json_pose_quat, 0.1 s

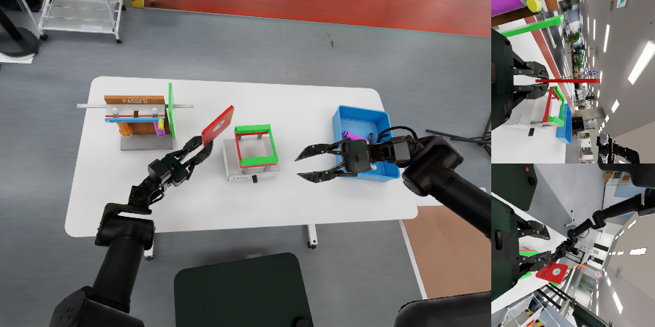R 389 -80 274, 0 96 -26, 93 10 36, 31. L 548 125 146, 63 -78 -2, -77 -62 -15, 8. Camera 176 188 850, 37 -21 -91, -16 -97 16
{"right": {"position": [0.389, -0.080, 0.274], "rotation": [0.340, -0.445, -0.659, -0.503], "gripper": 0.031}, "left": {"position": [0.548, 0.125, 0.146], "rotation": [0.252, 0.621, -0.356, 0.652], "gripper": 0.008}}

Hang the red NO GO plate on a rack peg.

{"right": {"rotation": [0.339, -0.444, -0.659, -0.504], "gripper": 0.032}, "left": {"position": [0.564, 0.131, 0.133], "rotation": [0.221, 0.657, -0.311, 0.650], "gripper": 0.000}}
